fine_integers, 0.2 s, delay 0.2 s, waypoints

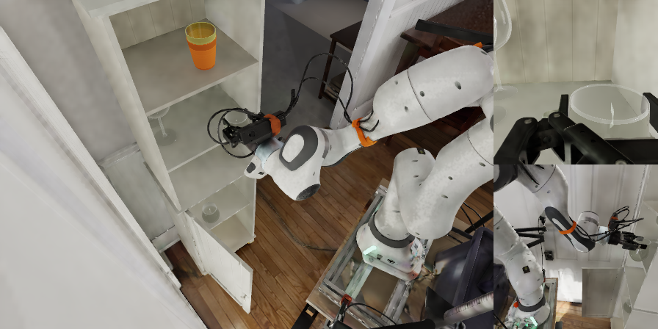R 540 105 723, 95 -31 -9, -31 -95 0, 73. Camera 99 598 1385, 37 -46 -81, -78 -63 0
54003,10513,72278,21476,-3353,19608,7297

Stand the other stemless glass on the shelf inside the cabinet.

47791,12131,71913,21281,-3458,19737,3277
